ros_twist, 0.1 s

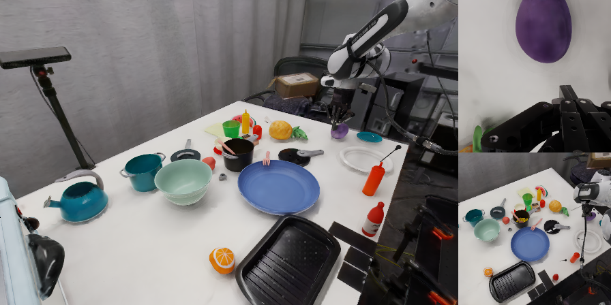R 544 -352 76, -1 0 -100, -92 39 1, 1. Camera 317 569 496, 56 -63 -53, -76 -65 -2

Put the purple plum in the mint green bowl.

twist: {linear: {x: -0.015, y: -0.137, z: 0.044}, angular: {x: -0.71, y: 0.22, z: 0.53}}
gripper: {position: 0.041}
